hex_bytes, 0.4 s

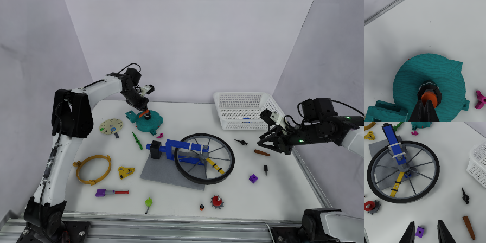R 299 458 424, -60 67 42, 57 0 82, 28. L -184 556 730, 27 87 40, 81 2 -59, 0. Camera 666, 2 66 75, 100 -2 0

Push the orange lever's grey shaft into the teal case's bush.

800800800800800800B517C37FA865802807801FFF
